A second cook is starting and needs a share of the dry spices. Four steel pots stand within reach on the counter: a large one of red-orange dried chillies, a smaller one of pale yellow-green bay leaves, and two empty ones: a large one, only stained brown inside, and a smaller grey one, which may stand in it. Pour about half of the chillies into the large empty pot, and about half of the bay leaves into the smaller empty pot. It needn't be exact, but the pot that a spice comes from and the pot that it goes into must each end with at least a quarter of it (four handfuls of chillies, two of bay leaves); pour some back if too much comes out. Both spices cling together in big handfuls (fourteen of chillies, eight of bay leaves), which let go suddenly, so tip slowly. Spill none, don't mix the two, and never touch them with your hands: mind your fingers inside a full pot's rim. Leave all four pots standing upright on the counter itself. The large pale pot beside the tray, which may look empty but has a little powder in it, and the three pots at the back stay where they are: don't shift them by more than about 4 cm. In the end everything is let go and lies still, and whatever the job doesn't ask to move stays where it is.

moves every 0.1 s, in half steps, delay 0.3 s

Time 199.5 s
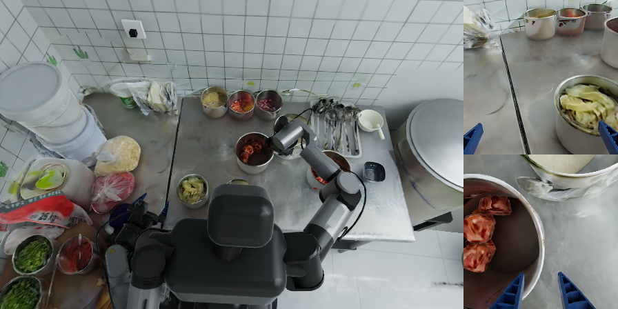C563 R550781398495597525592514463050e589716328 L419778343531529590594502467102e426741222

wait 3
L502496508503500498500e499504503
L508480526508498491500e493512511
L518460552516496479500e485526522
L526442575524494470500e478538535
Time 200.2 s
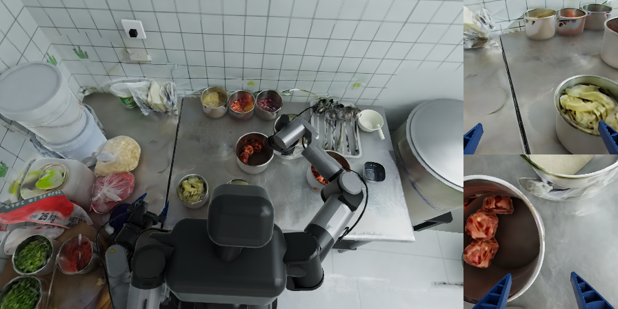C563 R550779398495597525592515463055e590714328 L419778343531529591594502467102e425742223

L531428591530494460500e475548549
L533420599530494451500e471556562
L536418604526496444500e469558575
L542422607521498440500e469558587
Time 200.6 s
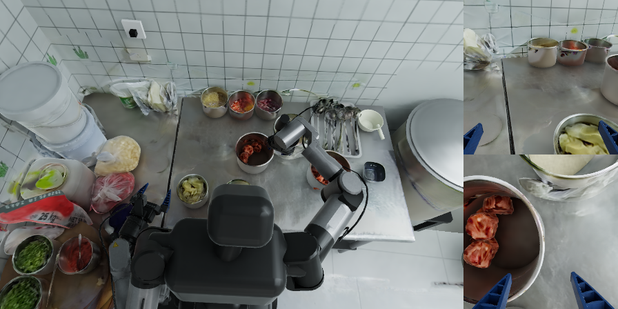C563 R550779398495597525592515463055e590714328 L424765359530504595594484471102e421750232

L550432609513502438500e470554597
L563446607504506438500e473548607
L578462605496512440500e476540612
L597478599486518446500e481532617
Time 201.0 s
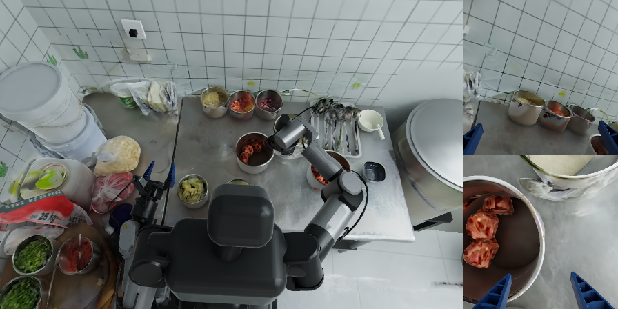C563 R550779398495597525592515463055e590714328 L430752378524482595583453470102e416759246

L615490589479522455500e484520617
L627500575474524462500e491512613
L635512559470526471500e495504609
L635516543471528482500e497496600
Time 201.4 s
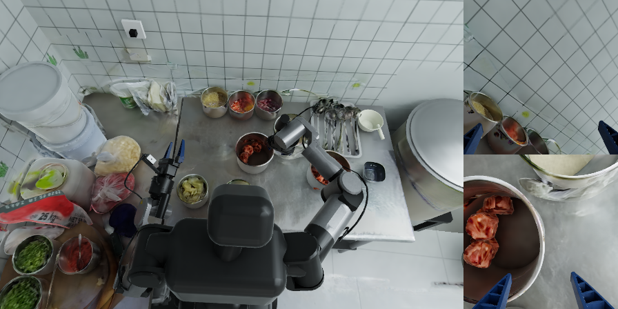C563 R550779398495597525592515463055e590714328 L447747399525482595555422470102e412765268

L626520528474528490500e498490591
L609522514474524494500e499488576
L589520503478520498500e500486562
L565514498485516502500e501488546
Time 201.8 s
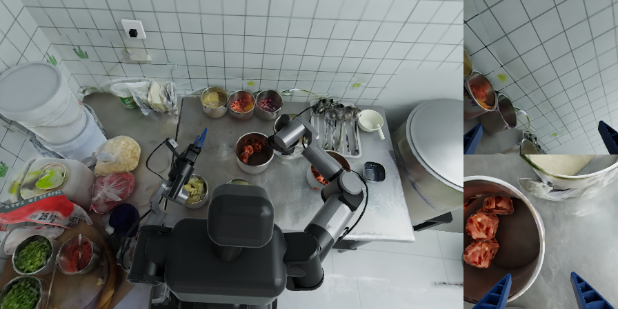C563 R550779398495597525592515463055e590714328 L476752408542499591535408483102e410765289

L538510499490510503500e501492527
L514504501e501496511
hold
hold
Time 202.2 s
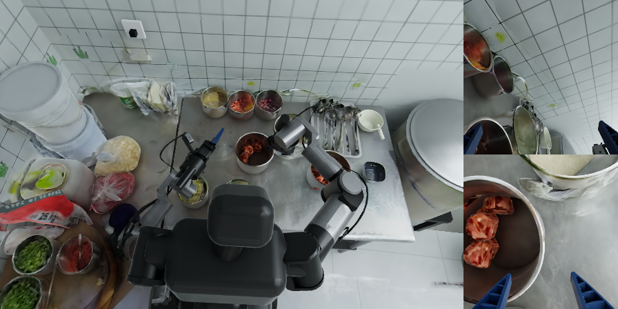C563 R550779398495597525592515463055e590714328 L487755408550508586534407489102e410764297

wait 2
L506502499e504502502
L524508498494506501500e503498514
L551518492485512502500e504490532
L570526486480518505500e502482549
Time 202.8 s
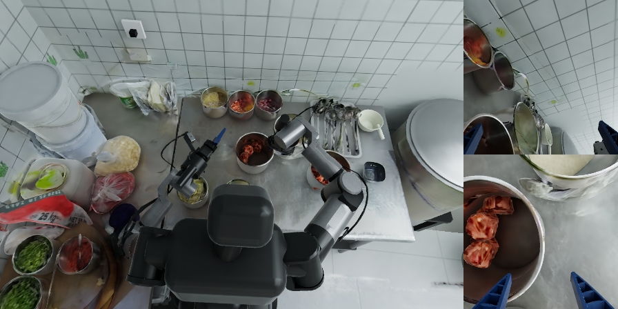C563 R550779398495597525592515463055e590714328 L487755409551508586535407489102e411763300

L586536474475524512500e503474563
L591546462471528518500e505464573
L589554450468530525500e508454578
L575568437466530533500e511446584
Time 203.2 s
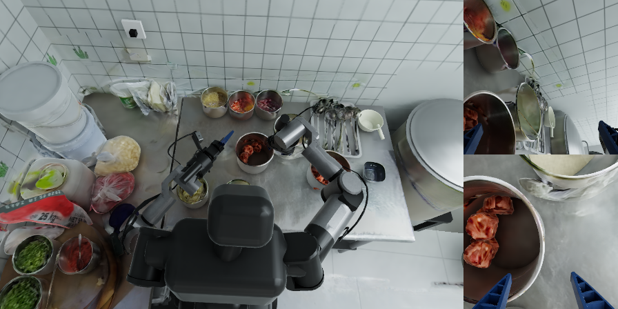C563 R550779398495597525592515463055e590714328 L503763404561526574539408500102e412758310

L553572427465532540500e513436584
L525576422463530548500e514426582
L489570424466526554500e516418578
L457560428469524559500e516412569
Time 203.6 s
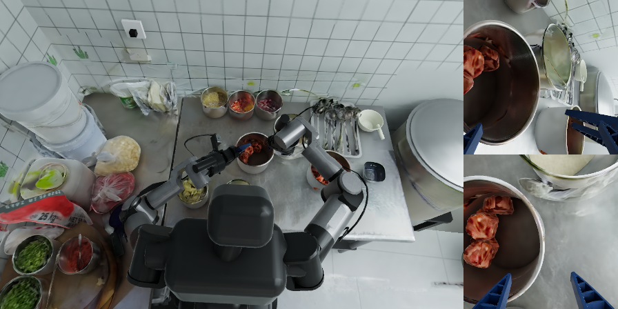C563 R550779398495597525592515463055e590714328 L515776392565555553558420511102e413749323

L425548437471520562500e518408561
L406526447475516562500e518406552
L391506458478510558500e515408540
L386488465480506555500e515414531
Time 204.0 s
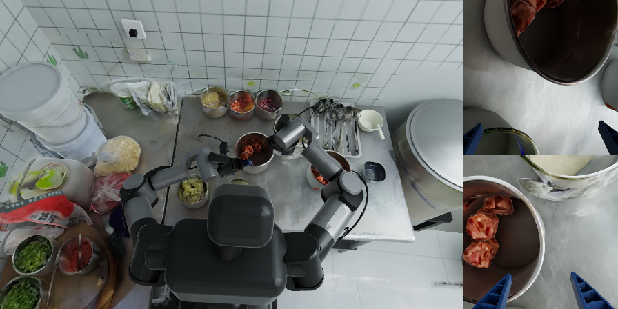C563 R550779398495597525592515463055e590714328 L507789376542588524587454515102e416733337

L390476472483504551500e513422523
L403468479485502543500e513432515
L420464485489500534500e510444510
L441470490493498525500e507458505
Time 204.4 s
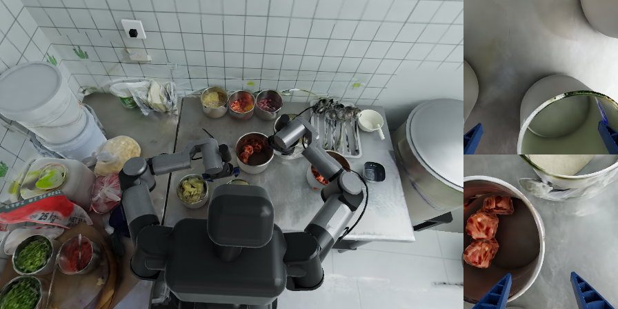C563 R550779398495597525592515463055e590714328 L485789367505600507599494514102e419716344

L467480494495500516500e506476503
L486492499499500507500e504490502
hold
hold
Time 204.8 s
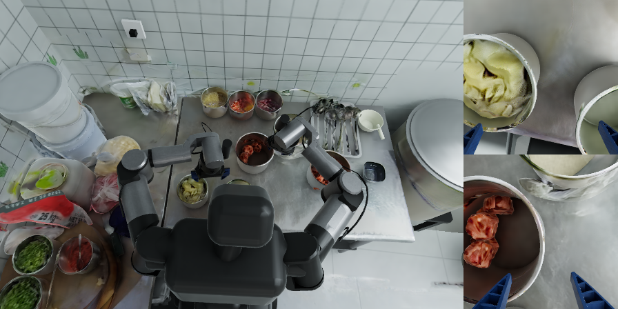C563 R550779398495597525592515463055e590714328 L472783365486599501598514514102e420707345

hold
hold
L497522499500498500460
L495542498500496500460
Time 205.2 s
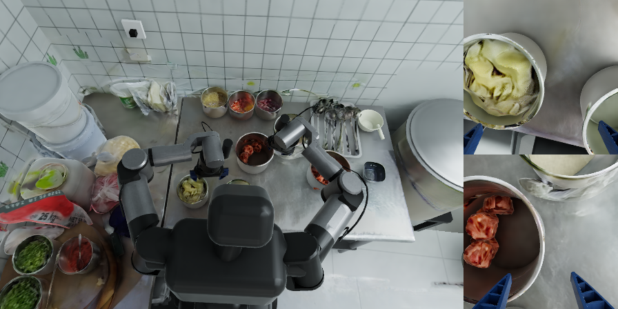C563 R550779398495597525592515463055e590714328 L472783364485599501598514514102e420707345

L491558496497494499460
L491562496497494499460
L491554496498496501464e502516499
L494540494498500501480e504510500
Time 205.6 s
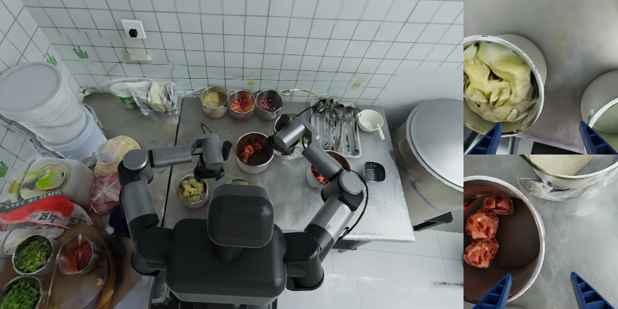C563 R550779398495597525592515463055e590714328 L471789365486599501598514517057e420709345

L497518499498500501494
L499508498
hold
hold
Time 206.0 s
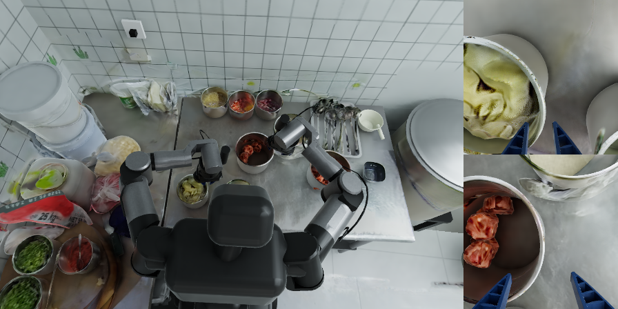C563 R550779398495597525592515463055e590714328 L470797365486599500597514518021e420712345

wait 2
L499514498
L497526499
L495534498
L495536498501502502500
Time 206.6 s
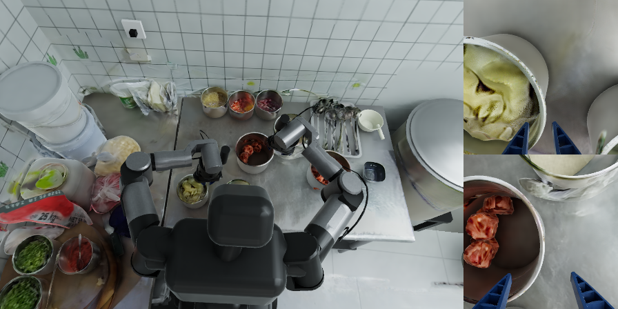C563 R550779398495597525592515463055e590714328 L470799364486599500597514518021e420714345

L496532500
L497526499
L498514501
L497504499
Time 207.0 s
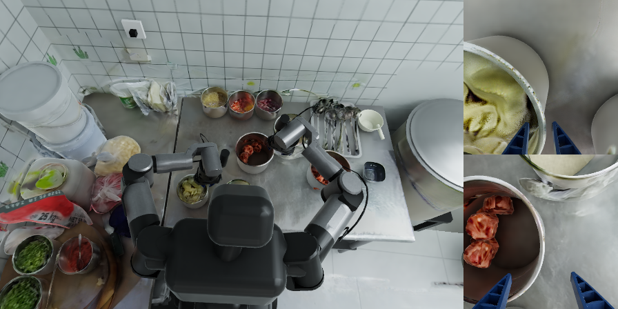C563 R550779398495597525592515463055e590714328 L469805364485599500597515517021e420716344

L498500501502500499480
L498500501502500499480
L501500502500498500492
hold
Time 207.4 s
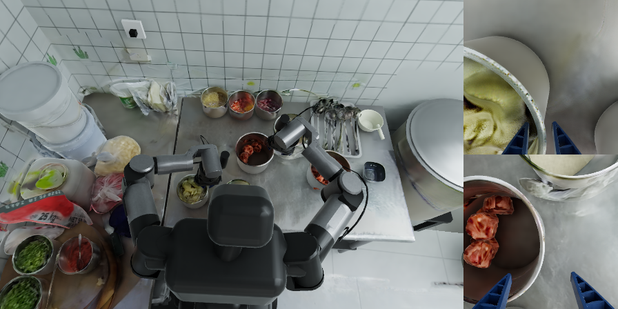C563 R550779398495597525592515463055e590714328 L469807364485599500598515517009e421717344

hold
hold
hold
hold
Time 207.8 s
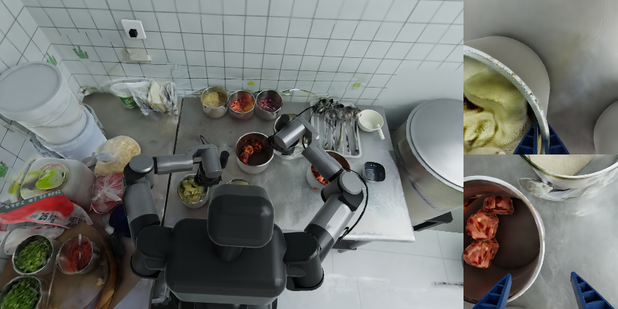C563 R550779398495597525592515463055e590714328 L469807364485599500597514517006e420717344

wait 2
L500484500
L501470502
L505452504502504492496
L511442507506506485496
L519430505506508478496
L527422503506510474496
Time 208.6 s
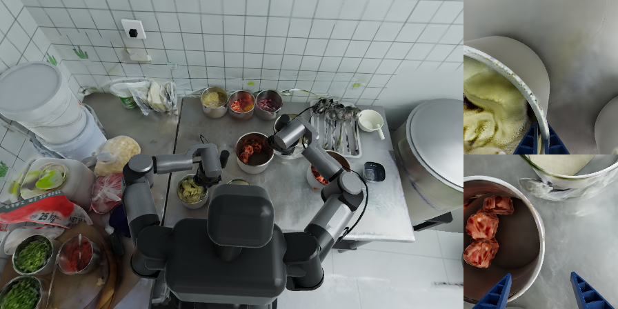C563 R550779398495597525592515463055e590714328 L469801363488599500598512516006e417714343

L539412501505514472496
L551406497506518469496
L569406493505518468496
L575412490503518469496
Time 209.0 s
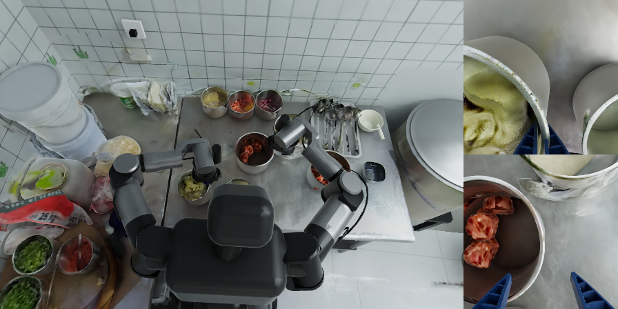C563 R550779398495597525592515463055e590714328 L474788363503600502600497509006e411709342

L584420482503520469496
L589426479502520471496
L597436473500518472496
L601442471500518472496
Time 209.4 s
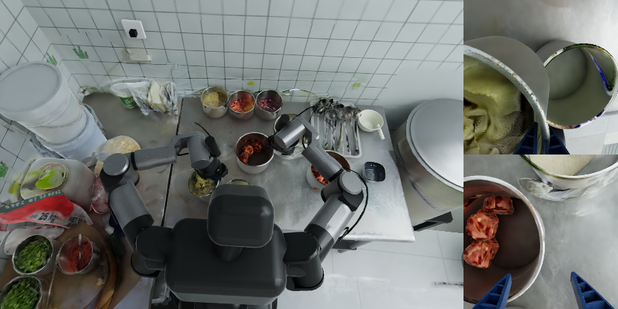C563 R550779398495597525592515463055e590714328 L488772360526597501597474496005e409705341

L601452468498518471496
L605458466496518472496
L606470463495516471496
L608476460494516469496
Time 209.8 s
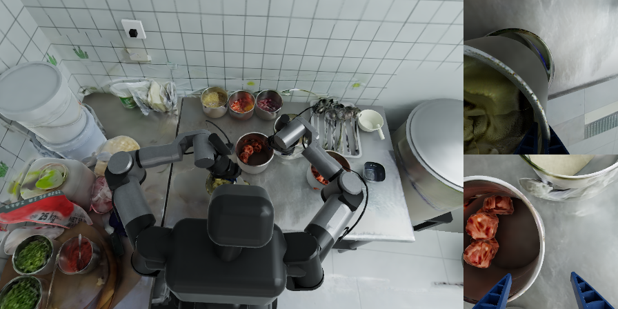C563 R550779398495597525592515463055e590714328 L508762353543590495589457484005e415706343

L601492459493516467496
L596502462490514466496
L568518471489512469496
L547526478490510474496
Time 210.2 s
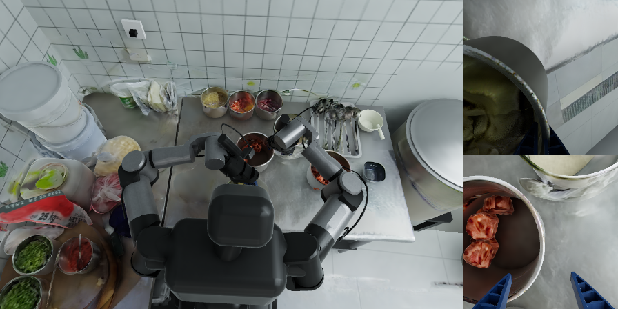C563 R550779398495597525592515463055e590714328 L529758345560579485575439476005e423713345

L524526489492506482496
L510520494494504485496
L504508500495500491496
L504496500
